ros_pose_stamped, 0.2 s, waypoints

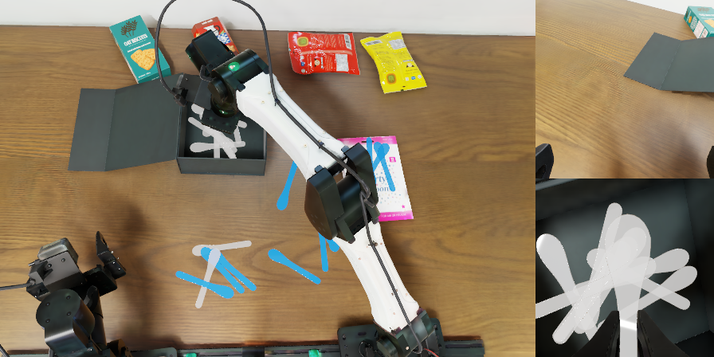R 478 37 83, 24 13 -96, 91 -38 18, 11. L 211 304 135, 89 25 -39, 30 -95 8, 90. Camera 31 45 924, 33 -10 -94, -11 -99 7
right_pose: {position: {x: 0.4776, y: 0.0370, z: 0.0829}, orientation: {x: 0.818, y: 0.558, z: 0.139, w: 0.013}}
right_gripper: {position: 0.0107}
left_pose: {position: {x: 0.2112, y: 0.3038, z: 0.1350}, orientation: {x: -0.821, y: -0.149, z: -0.549, w: 0.051}}
left_gripper: {position: 0.0896}

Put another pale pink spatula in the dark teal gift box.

right_pose: {position: {x: 0.4827, y: 0.0309, z: 0.0524}, orientation: {x: 0.830, y: 0.545, z: 0.114, w: 0.011}}
right_gripper: {position: 0.0000}
left_pose: {position: {x: 0.2113, y: 0.3038, z: 0.1352}, orientation: {x: -0.821, y: -0.149, z: -0.549, w: 0.051}}
